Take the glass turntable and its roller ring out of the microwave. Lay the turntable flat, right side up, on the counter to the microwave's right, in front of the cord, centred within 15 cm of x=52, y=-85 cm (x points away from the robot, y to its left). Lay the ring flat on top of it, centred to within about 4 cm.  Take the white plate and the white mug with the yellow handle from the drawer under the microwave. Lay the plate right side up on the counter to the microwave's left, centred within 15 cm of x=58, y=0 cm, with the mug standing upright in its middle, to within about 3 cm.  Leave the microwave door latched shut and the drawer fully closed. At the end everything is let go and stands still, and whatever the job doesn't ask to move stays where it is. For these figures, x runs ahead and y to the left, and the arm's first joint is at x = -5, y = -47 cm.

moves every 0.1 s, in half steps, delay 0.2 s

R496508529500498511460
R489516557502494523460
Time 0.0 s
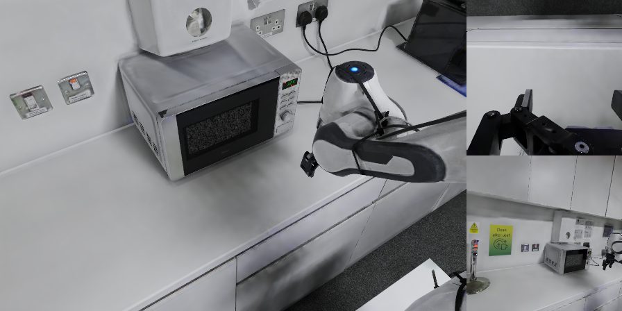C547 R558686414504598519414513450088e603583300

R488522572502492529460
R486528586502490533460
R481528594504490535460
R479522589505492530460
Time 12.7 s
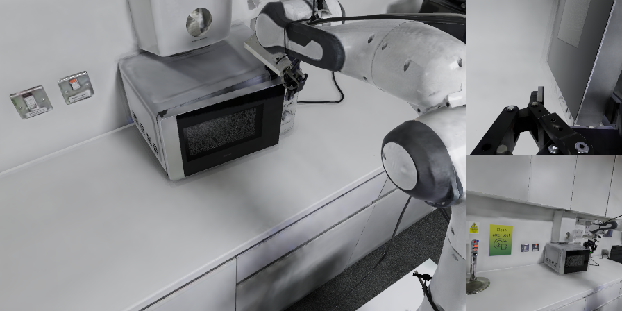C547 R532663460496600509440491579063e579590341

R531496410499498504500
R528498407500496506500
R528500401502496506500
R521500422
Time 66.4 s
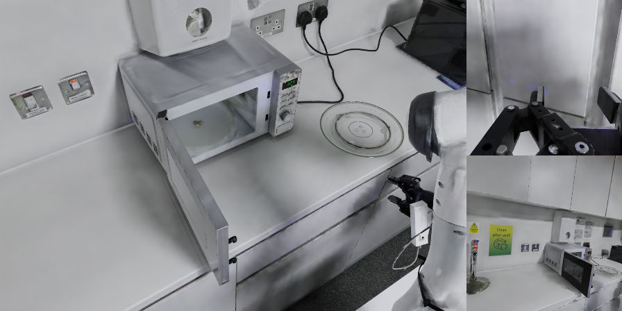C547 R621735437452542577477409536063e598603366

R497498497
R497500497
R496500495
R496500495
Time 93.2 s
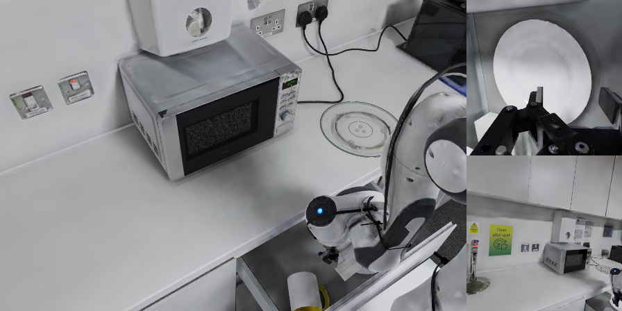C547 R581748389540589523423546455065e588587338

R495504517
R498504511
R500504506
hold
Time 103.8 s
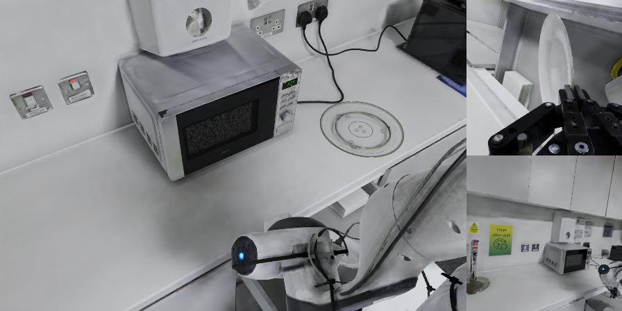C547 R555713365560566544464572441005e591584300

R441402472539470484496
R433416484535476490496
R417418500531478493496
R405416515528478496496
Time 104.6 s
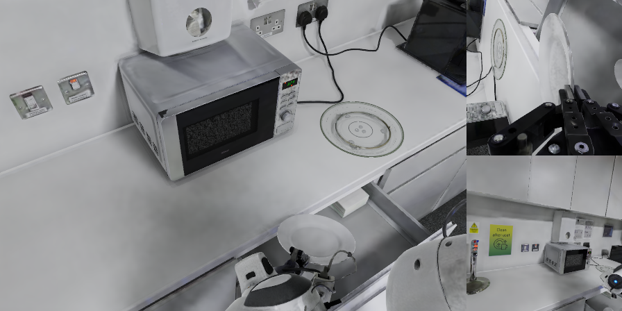C547 R537696356547550573487586450005e596585291

R403424531520480503496
R418432527518486502496
R412438528516484503496
R405444530514480503496
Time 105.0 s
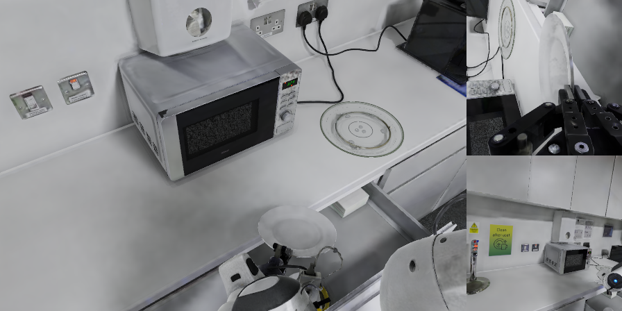C547 R527692358539548579489587453005e594585293

R391444533514474503496
R410452528511480502496
R408468521511478500496
R399480515511474500496
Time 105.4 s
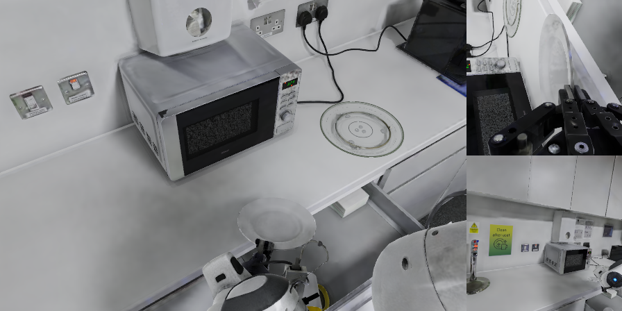C547 R516688360530547583492588454005e591584295

R386490514511468500496
R407488513509476501496
R405496509510476503496
R400500505510474503496
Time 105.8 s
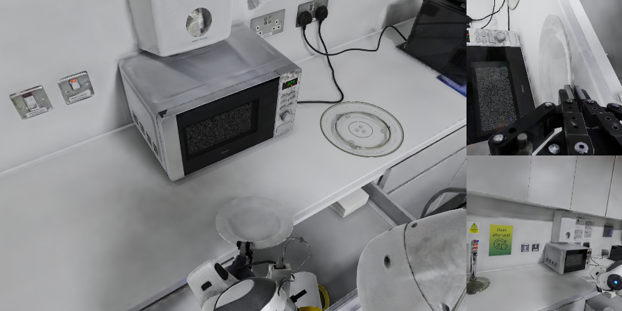C547 R506690359518546587500589454005e587584299

R389506500512470504496
R407500502510478505496
R401494502509478507496
R391486504510476509496
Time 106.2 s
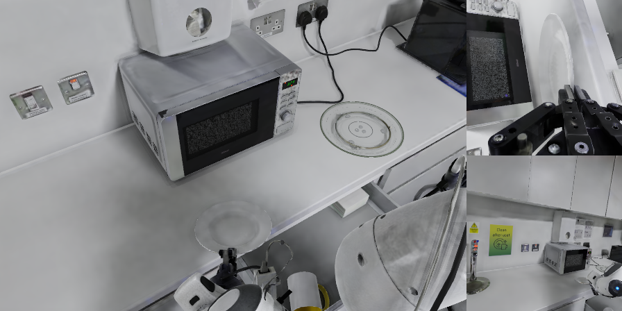C547 R496695357507545589507589455005e580585305

R375480503510470511496
R398478505509478512496
R394474507509478514496
R388466507509476514496
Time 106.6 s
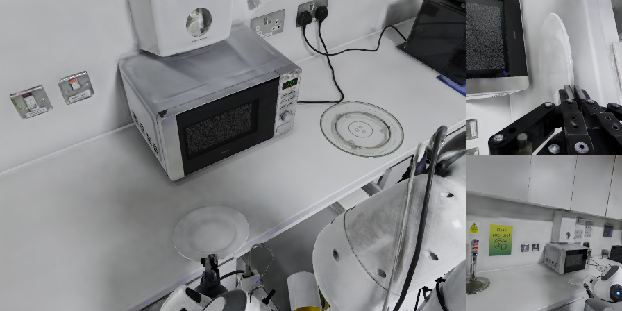C547 R484697356494544589513589457005e575586311

R375462507508472516496
R395462510508480516496
R394464513508480516496
R388466513508478516496
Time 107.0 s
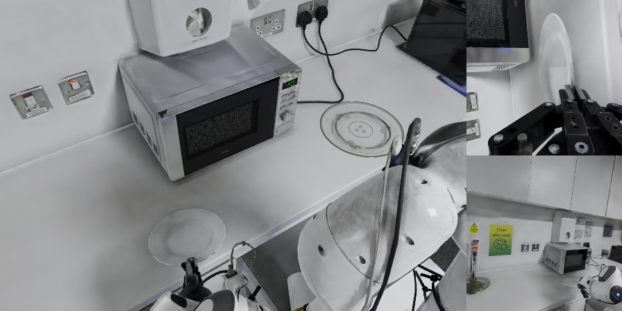C547 R472697354482544588516590459005e571587315

R375466513508474516496
R397468514507480514496
R395478510507480512496
R389486504507476512496
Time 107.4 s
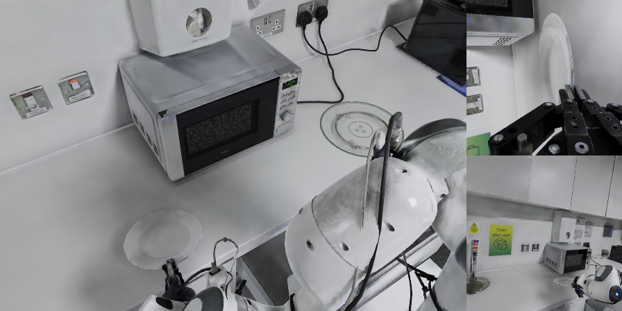C547 R461696353470542586517591461005e567589319

R379492499507472512496
R397490503507480512496
R405508503503482509496
R410520503500482506496
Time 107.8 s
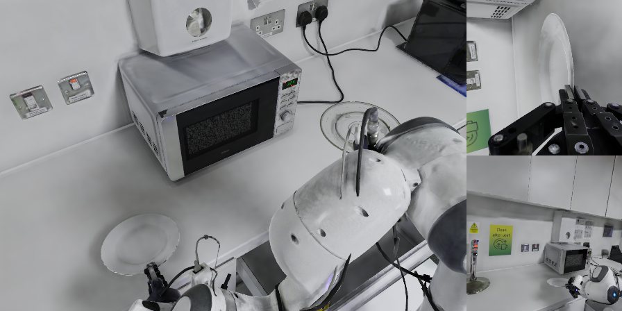C547 R450698351459542581521591464005e562592324

R418516504500484506496
R432522512498490505496
R443522519497494503496
R451522518
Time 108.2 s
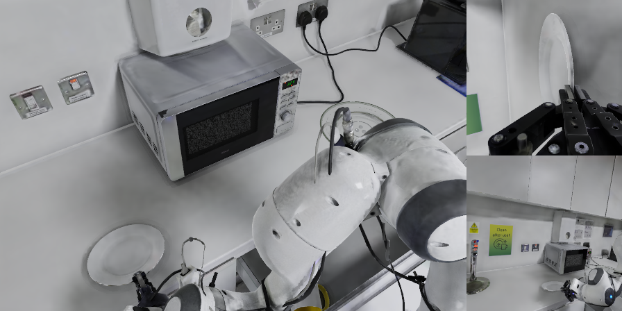C547 R444705349454545577524589462005e557595328

R459530517496496499496
R463532516494498500496
R465534515493498498496
R467530514496498499495
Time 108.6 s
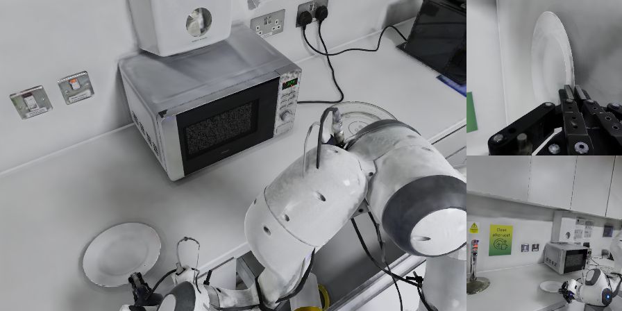C547 R442707349454547575525588461005e555597330

R469532515495498498495
R471534515495498498495
R471536515493498498495
R472536517493498498495
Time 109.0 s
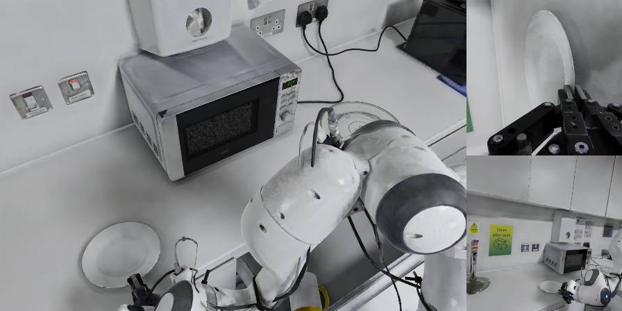C547 R441709349454549574526587459007e554598332

R472534517493498498494
R472530517
R475524518
R475520518
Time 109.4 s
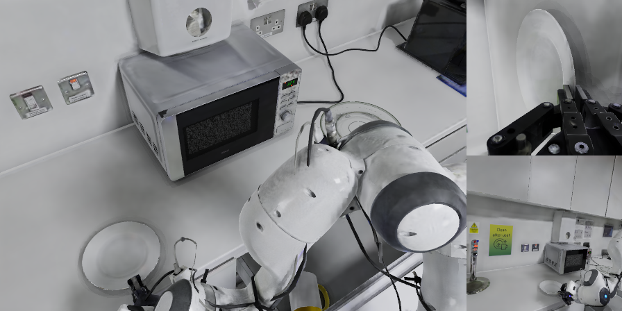C547 R441712349454551573527586457008e553599332

R475518518
R475518518
R475518518
R476516515
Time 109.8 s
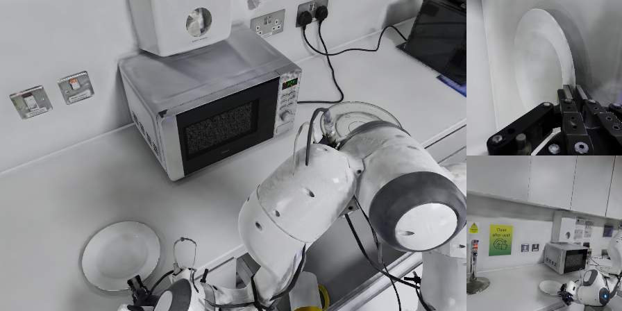C547 R441712349455551573527586457008e553599333

R483516511
R492516503
R497516497
R500500500500500500493
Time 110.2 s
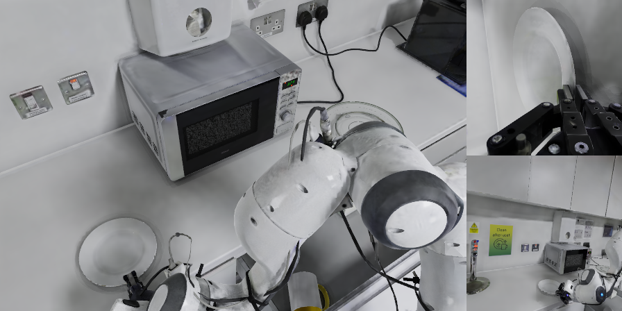C547 R438713352454551573527586457008e552600334

hold
R502498499
hold
R502494499
R502490499
R503486497500500500514
R506484494500500500508
R518476472500500500507
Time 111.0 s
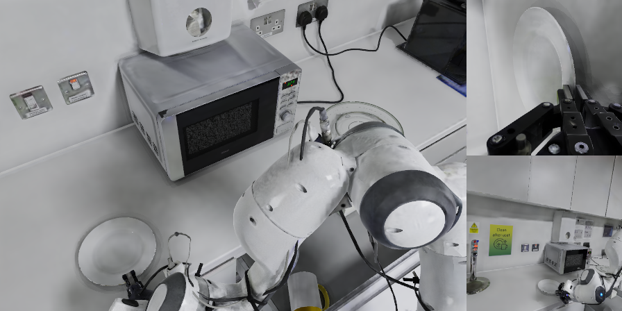C547 R437713352454551573527586457008e551600334

R533466456
R547452441
R559440428
R579426442503510501500
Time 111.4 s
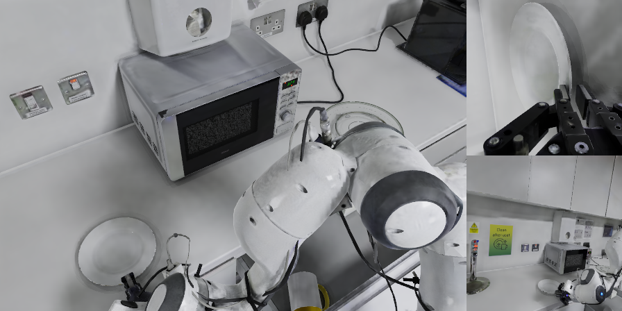C547 R437713348454553571528585454015e552599333

R594414460501518504500
R608424493496532508500
R621440516493540511500
R598454524497532510500
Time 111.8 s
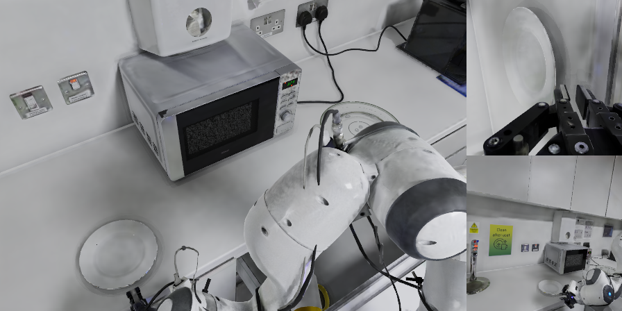C547 R445709339459558570525581447015e557595327

R599470528498534511500
R606480529493540511500
R617486528490548512500
R621486528490550512500
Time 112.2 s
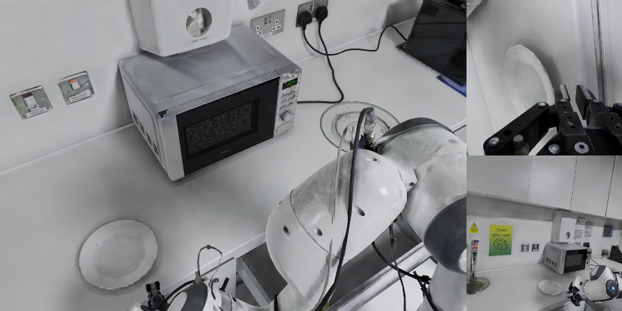C547 R457708341470563571514577438015e564590322

R622486530492552513540
R624488530492552513540
R622490530491554512540
R622492532493554511540
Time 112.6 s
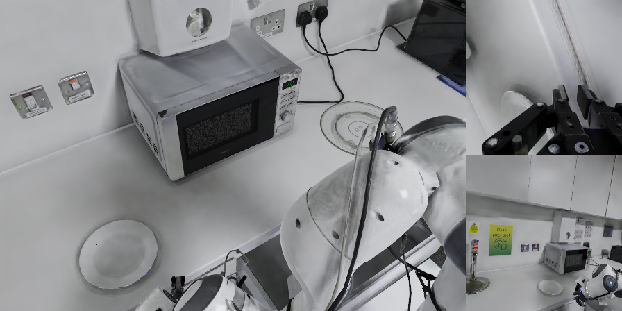C547 R470712344485571569495569428027e568588319

R620494533493554511540
R619498534493554511540
R619500534493554509535
R619502534495554508527
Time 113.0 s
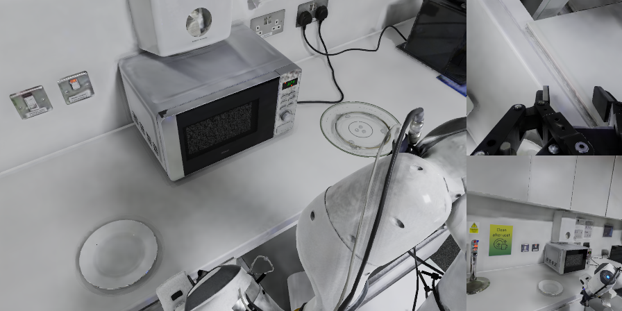C547 R483715346499578562474560424061e573586315

R619504534495554508518
R618506532494554506510
R617508530494556506500
R615508530494556506500
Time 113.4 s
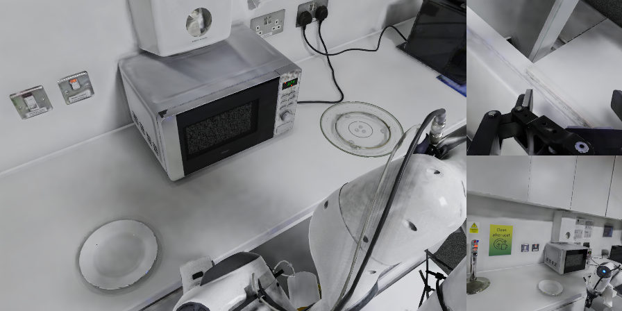C547 R495719349511585552453551428088e577585313

R615510529493556505500
R614512527493556505500
R613512525492556503500
R612514521492556503500
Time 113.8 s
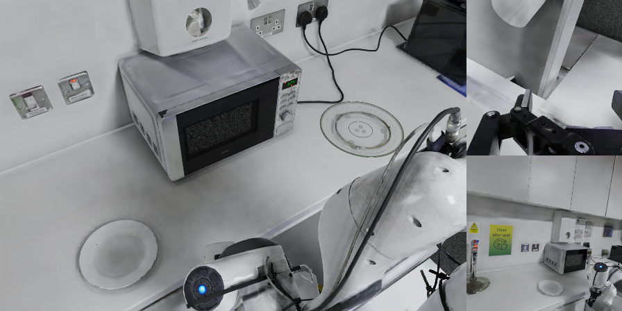C547 R507724352521590539434542438088e579584312

R609516520492554503500
R609516518490554502500
R610518515490554502500
R607518514490554502500
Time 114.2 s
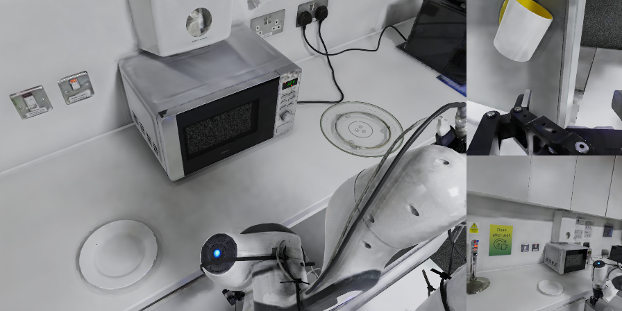C547 R518728355527593524419535454088e581584313

R607518512487552500500
R604518511487552500500
R603520509485552499500
R598522505485548499500
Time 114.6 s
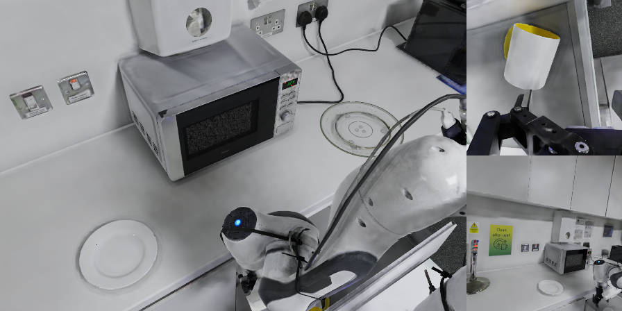C547 R529733358528596508408529474088e582584315

R578514497489536498500
R562522490492524496500
R547526483496514495500
R544528480496510495500
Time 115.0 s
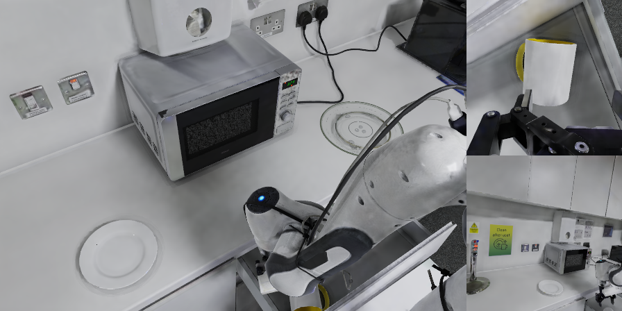C547 R537737361527596496404526491088e582584318

R542526481498508494500
R541520485500508494500
R540516488502508493500
R539514490502506493500
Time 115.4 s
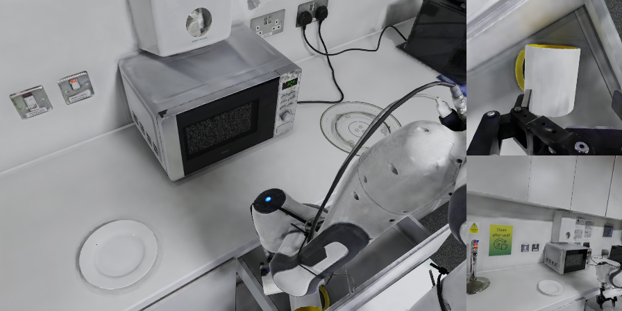C547 R539742359525597493403525492088e580585322

R539512490502506493500
R539512490503506490500
R539508490503506490500
R535502491504506492500
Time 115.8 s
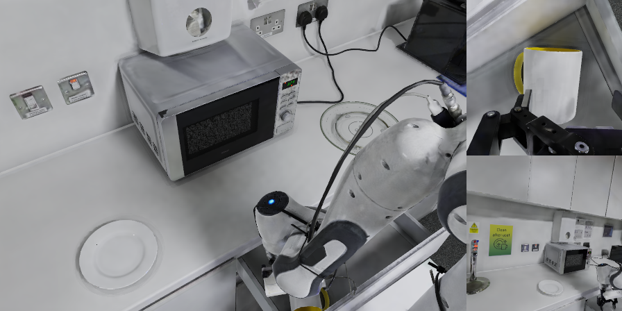C547 R540745359525597492403524493088e579586325

R533498492504506492500
R533494492504504492500
R533492492504504492500
R533492492504504492500
